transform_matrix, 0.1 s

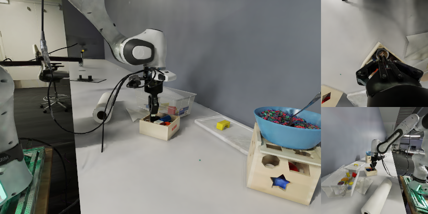R 510 39 66, -1 0 -100, 26 96 0, 10. Camera 213 -620 362, 43 85 -32, 90 -44 4
matrix: -0.965 0.263 -0.005 0.510 0.263 0.965 0.001 0.039 0.005 -0.001 -1.000 0.066; gripper: 0.010

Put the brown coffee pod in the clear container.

matrix: -0.965 0.263 -0.005 0.509 0.263 0.965 0.006 0.042 0.007 0.004 -1.000 0.067
